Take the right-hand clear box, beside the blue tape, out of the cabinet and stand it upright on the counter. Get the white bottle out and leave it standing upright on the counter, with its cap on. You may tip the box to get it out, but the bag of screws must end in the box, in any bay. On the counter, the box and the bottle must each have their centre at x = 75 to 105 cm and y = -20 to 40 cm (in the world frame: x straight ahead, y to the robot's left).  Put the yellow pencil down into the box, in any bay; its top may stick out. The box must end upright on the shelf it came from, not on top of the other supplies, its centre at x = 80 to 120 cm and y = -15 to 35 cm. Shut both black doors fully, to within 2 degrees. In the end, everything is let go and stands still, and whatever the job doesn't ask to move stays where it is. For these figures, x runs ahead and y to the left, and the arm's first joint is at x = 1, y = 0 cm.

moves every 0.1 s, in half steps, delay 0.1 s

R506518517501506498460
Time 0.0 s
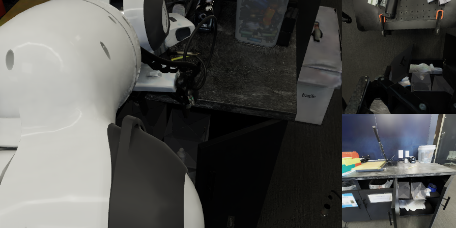C545 R496649396519598495405519526088e475558283

R513534534503510497460
R520554555507516494460
R527568565506520492460
R529576571506522490460
R522556554504516493460
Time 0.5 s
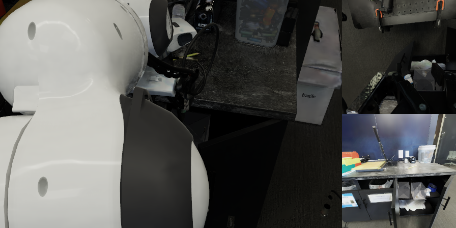C545 R499659405520598496409520535042e477556292

R521552558504516493469
R524550566506518490479
R528556575508522490488
R521546563506518492500
R521552565506518492500
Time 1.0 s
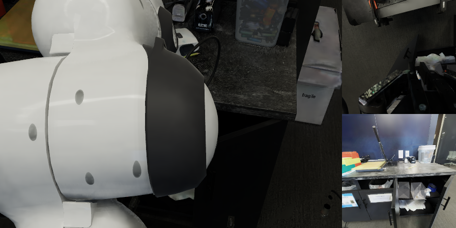C545 R502668413524597497413523544015e480555305

R524554568508518492500
R526562576508520492500
R521552563507516494500
R520554567507518494500
R521556571507520494500
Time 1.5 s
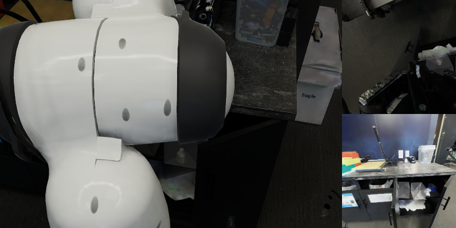C545 R506679423528596498420525554015e485557321

R522562577509520494500
R517552566507516496500
R520558567507518496500
R523560571509518494500
R527564578508520492500
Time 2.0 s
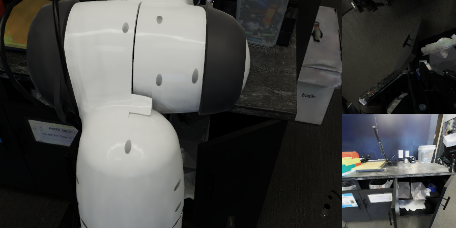C545 R509688433531595498426525562015e491561333

R521554565507516494500
R522558567507518496500
R523562571509518494500
R526568576511520493500
R519558563507516494500
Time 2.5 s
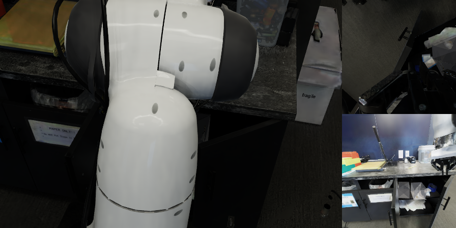C545 R513698443534594499434525571015e496568346

R520566559507514494500
R523572556507512494500
R524570554507512494500
R527580547505510497500
R528588544505506497500
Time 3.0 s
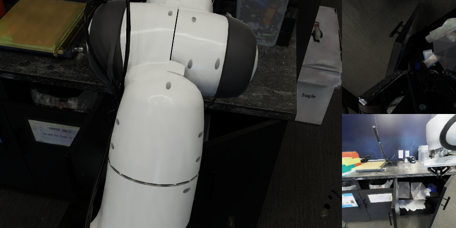C545 R516710450536593498440525576015e499577357

R524576535503504497500
R525580531
R526584528
R523568525
R524556506
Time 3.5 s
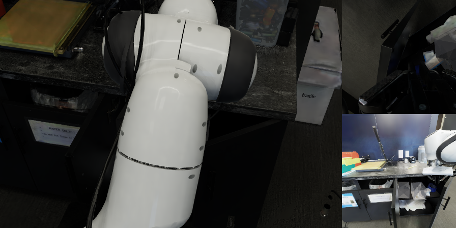C545 R521725453536593498441525577015e501585364

R528540489
R528522472505502495500
R526510458505502495500
R521502447505504495500
R515496440504504493500
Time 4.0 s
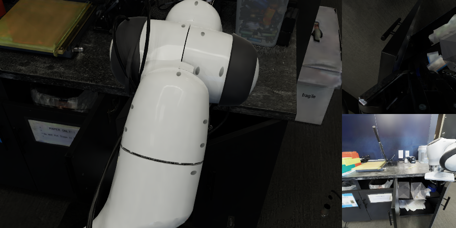C545 R526731450538593499442525578015e502588366

R520488427506506490500
R524486417507508488500
R529486406509510487500
R533486398509510485500
R539486395509512485500
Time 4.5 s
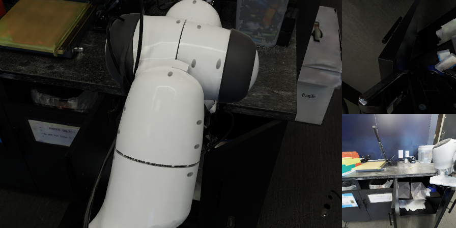C545 R531732440544590500447526581015e501585364

R538484399509512487500
R526484419508508490500
R523484430506508492500
R520484441506506492500
R520484449507506494500
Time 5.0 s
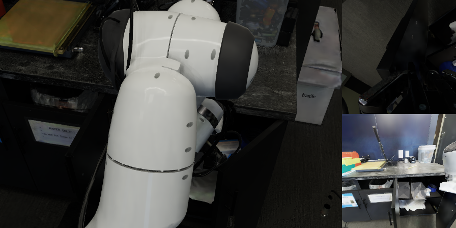C545 R538731426551586501454527585015e500580360

R516486457505504495500
R513486462505504497500
R510486466503504497500
R508486469
R511486470503502497500
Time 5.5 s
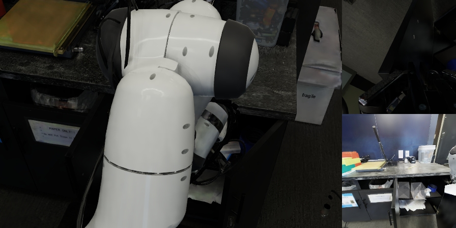C545 R541731422553585500457527586015e499579359

R511488472505502497500
R511488472505502497500
R508488475
R503488479
R500486484
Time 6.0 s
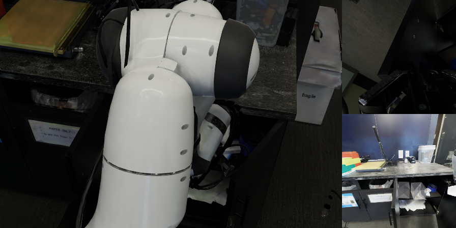C545 R543731420555584501458527587015e499579359

R496486486
R497486488
R497488488
R497488488
R499492490
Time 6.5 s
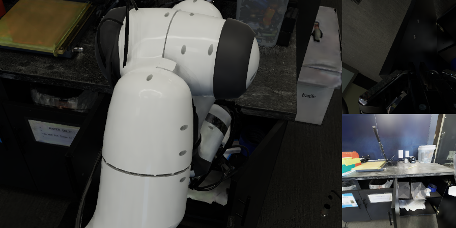C545 R543730419555584502458526587015e499578358

R500494494
hold
hold
R501502504
R501504504
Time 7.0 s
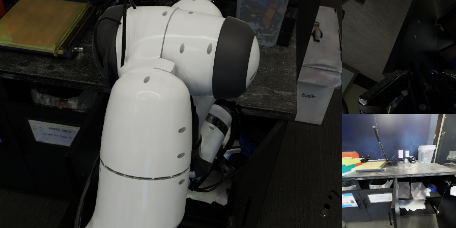C545 R543729418555584502458525587015e499577357

R501504504
R501504504
R501504504
R501504504
R501504504
R501504504
R498506515503494497500
R494508526507490496500
R480510551510482497500
R469514572512476499500
R461516589514472498500
R471514570510480499500
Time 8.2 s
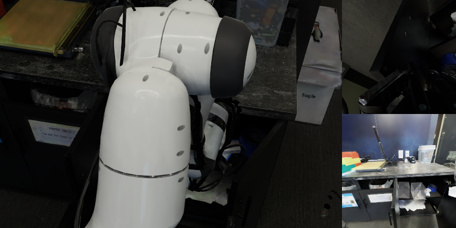C545 R539730425555582513448521583015e498578358

R469516572510480499500
R467518579511476501500
R462518591513472501500
R470518574511480501500
R471524578510478499500
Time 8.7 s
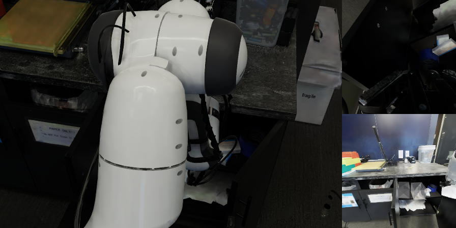C545 R533731438552581527436516575015e496582363

R471530586512476499500
R468534597515472500500
R475530577511480501500
R479538578511478501500
R482544583511476501500
